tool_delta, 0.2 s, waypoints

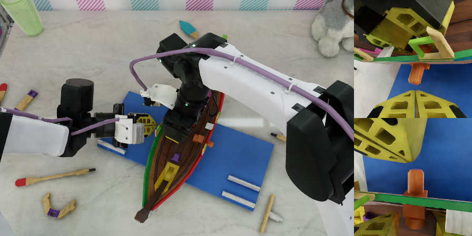R -13 645 303, -25 95 -17, 39 26 88, 29. L -76 652 322, 91 37 18, -5 53 -85, 0. Camera 714, -2 89 46, 100 2 0

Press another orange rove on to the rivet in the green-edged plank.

R493500477500499501501 L498512464499490478500
